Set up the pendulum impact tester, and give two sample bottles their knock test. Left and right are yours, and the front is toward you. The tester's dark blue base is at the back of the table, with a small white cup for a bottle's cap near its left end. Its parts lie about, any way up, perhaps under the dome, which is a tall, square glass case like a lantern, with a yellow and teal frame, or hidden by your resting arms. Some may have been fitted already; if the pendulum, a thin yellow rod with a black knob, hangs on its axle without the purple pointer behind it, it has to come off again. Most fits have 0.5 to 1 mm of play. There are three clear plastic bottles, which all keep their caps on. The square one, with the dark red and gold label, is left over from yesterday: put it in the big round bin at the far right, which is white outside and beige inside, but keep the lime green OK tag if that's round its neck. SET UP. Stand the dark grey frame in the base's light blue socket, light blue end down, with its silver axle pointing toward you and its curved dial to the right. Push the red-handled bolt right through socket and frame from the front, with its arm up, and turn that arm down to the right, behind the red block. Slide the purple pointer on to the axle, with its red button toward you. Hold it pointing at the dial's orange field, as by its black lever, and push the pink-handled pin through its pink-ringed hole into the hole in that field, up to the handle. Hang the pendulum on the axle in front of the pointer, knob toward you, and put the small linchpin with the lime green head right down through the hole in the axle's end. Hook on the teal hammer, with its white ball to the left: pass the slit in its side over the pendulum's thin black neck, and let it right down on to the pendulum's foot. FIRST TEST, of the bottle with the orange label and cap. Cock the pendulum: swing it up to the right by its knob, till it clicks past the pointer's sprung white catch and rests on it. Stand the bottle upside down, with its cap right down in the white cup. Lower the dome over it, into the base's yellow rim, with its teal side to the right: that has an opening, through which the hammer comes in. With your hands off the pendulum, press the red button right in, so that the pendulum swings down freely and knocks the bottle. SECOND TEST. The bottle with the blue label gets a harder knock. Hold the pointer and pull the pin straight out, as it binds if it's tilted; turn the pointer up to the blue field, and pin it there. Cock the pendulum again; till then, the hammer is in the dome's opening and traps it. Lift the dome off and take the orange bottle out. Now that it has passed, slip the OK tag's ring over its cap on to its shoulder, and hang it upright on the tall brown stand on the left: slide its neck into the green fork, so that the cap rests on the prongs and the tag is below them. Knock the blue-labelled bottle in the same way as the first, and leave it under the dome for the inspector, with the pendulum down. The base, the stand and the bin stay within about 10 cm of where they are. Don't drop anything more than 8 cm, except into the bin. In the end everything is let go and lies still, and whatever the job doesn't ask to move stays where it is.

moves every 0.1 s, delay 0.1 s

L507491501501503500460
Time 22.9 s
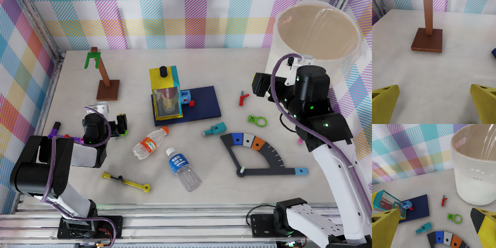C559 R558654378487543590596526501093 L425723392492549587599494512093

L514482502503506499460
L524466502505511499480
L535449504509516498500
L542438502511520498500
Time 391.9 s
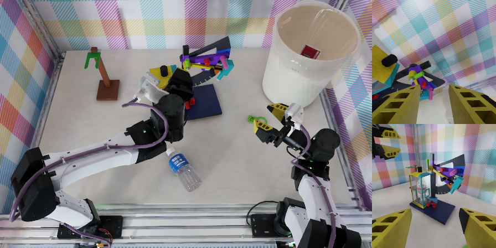C559 R552676363427494568568502574062 L491646381505503600547412500036

L484524493497514530500
L484521495498515530500
L490521498500516530500
L496525501500517530500
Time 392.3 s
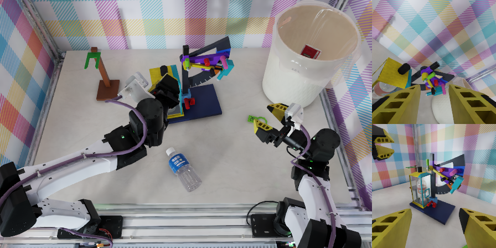C559 R552676363427494568568502574062 L483649378514507599566425496036

L501528506501518530500
L504528510501518530500
L507527514502519529500
L508525517504520527500
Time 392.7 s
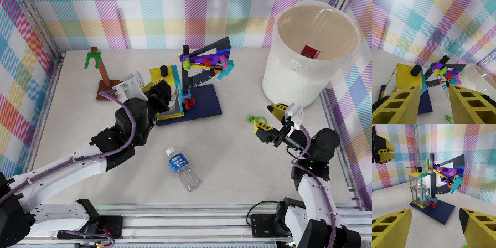C559 R552676363427494568568502574062 L479656381524513596582445487036

L509526521505520526500
L511527525506521526500
L512526527508522524500
L511525527509521522500
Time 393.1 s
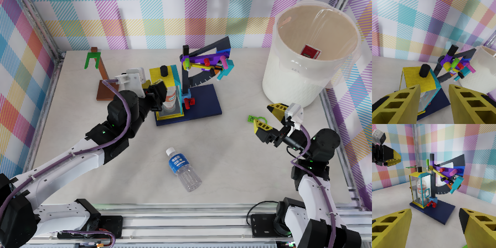C559 R552676363427494568568502574062 L477664388534519592590466474036

L512517519509518516500
L511512516510517513500
L510508514510516511500
L506510515510513510500
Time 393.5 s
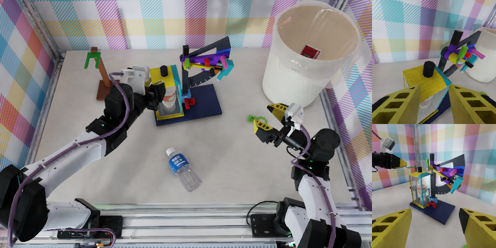C559 R552676363427494568568502574062 L476669392543521588590480461036

L505510513509512509500
L507509510508510507500
L506508510507509506500
L504508510507509505500
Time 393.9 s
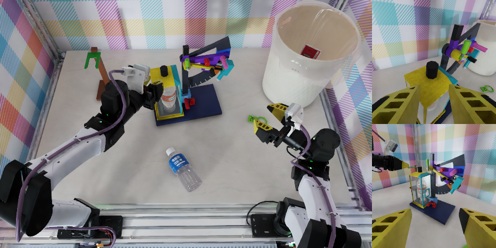C559 R552676363427494568568502574062 L476671394548521585588488454036

L502509511507508506500
L502510511507508506500
L504508509507507504500
L506507507506506503500
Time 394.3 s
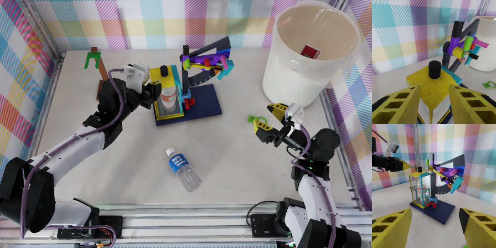C559 R552676363427494568568502574062 L475672396551521583586493450036

L506505506505505502500
L506505506504504501500
L505505506504503501500
L504505507504503501500
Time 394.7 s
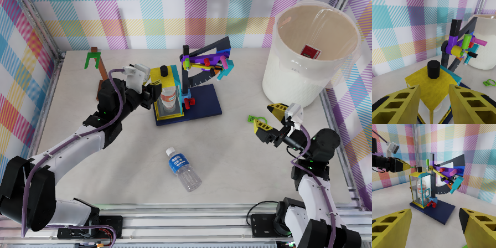C559 R552676363427494568568502574062 L475673396552521583585494448036

L503504506504502500500
L502499503504501500500
L501494501504501499500
L501493501503500499500
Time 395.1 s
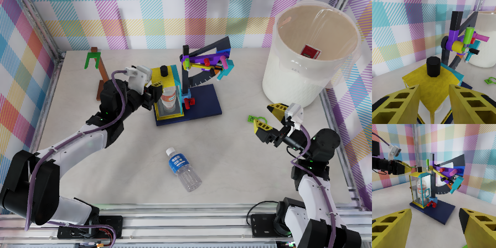C559 R552676363427494568568502574062 L476675397554520582584496446036

L501496501
L500499500
hold
hold
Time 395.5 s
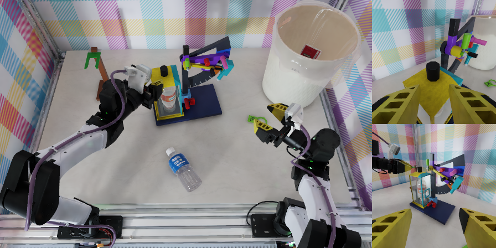C559 R552676363427494568568502574062 L476673398554518582584496446036

hold
L504502507499500500516
L508504515499500500516
L512504520499500500509
L513496522
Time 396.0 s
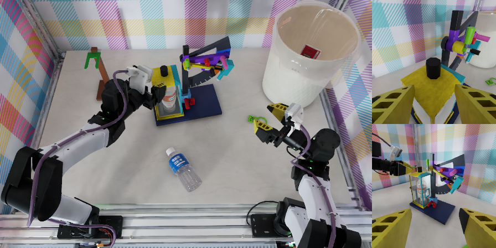C559 R552676363427494568568502574062 L477679400554522581584496446052

L510485516503499498500
L508482514504499498500
L508485513504499498500
L509488513503499498500
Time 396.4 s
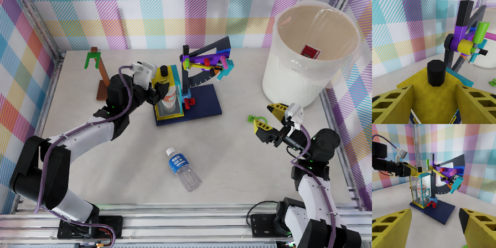C559 R552676363427494568568502574062 L479678404554522581584496446053

L508490510503499498500
L508488509503499498500
L508489510
L509490511
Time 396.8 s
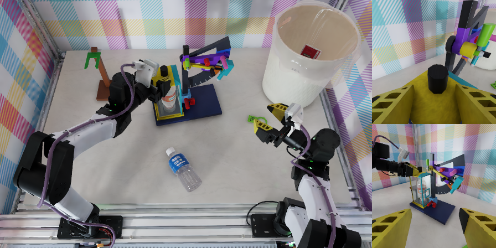C559 R552676363427494568568502574062 L480678406554521582584496446053

L509491511
L508492508
L506493506
L505493504
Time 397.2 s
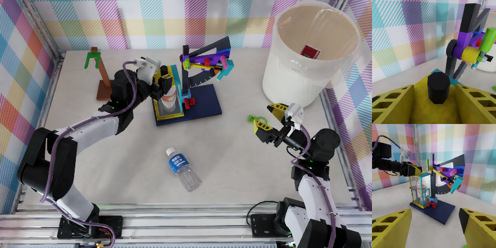C559 R552676363427494568568502574062 L481678408554520582584496446053

L505493504
L505493504
L505493504
L504494503
L502495502
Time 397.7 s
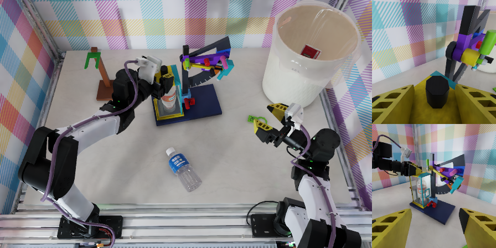C559 R552676363427494568568502574062 L482677409554519582584497446053

L500498501
hold
hold
hold
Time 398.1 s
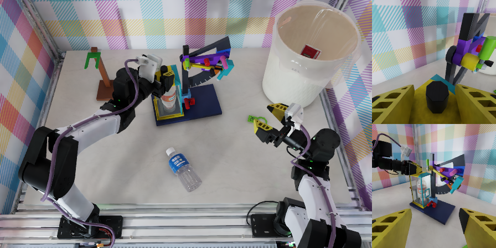C559 R552676363427494568568502574062 L482676409553518583584497446053

hold
hold
hold
hold
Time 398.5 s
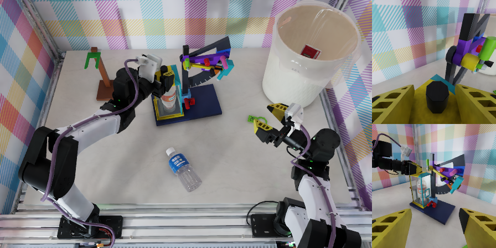C559 R552676363427494568568502574062 L482676409553518583584496447053

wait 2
L500502499499501501460
L500502499499501501460
L500502499499501501466
L500502500499500501477
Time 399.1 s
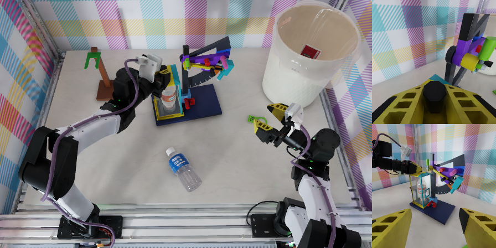C559 R552676363427494568568502574062 L483676409553518583584496446024

L499502500499500501477
L499502500499500501477
hold
hold
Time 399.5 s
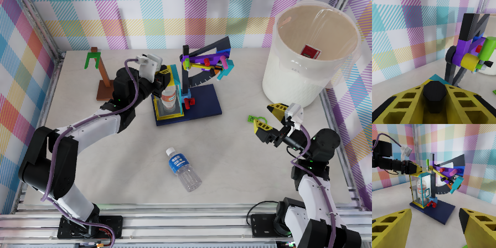C559 R552676363427494568568502574062 L483676409553519582584496446024

hold
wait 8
L500490499
L500480499
L499464498
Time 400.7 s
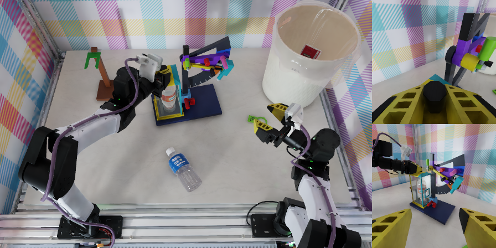C559 R552676363427494568568502574062 L483676410553521582584496446024

L499448497
L498430496504500498490
L497414494507500496490
L497420493510500495490
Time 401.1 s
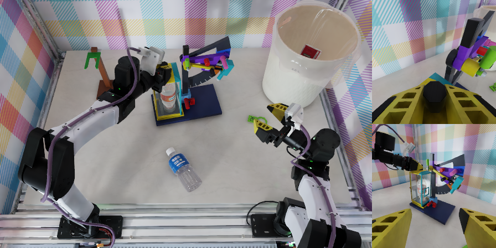C559 R552676363427494568568502574062 L483671410552532579584494447024

L497411493513500494490
L497426493513500494490
L497417494513500493490
L497427494514500493490
